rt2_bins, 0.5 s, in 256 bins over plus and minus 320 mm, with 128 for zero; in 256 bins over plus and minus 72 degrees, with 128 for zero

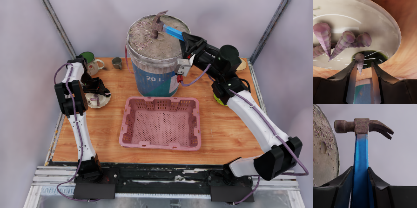R 390 -68 483, 60 78 15, -1 -18 98, 25. L 467 347 31, 3 -18 -98, 100 -1 3, 26. Camera -175 5 968, 51 3 -86, 2 -100 -2

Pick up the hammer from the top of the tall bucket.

0 128 128 128 128 128 128 255 128 128 128 128 128 128 183
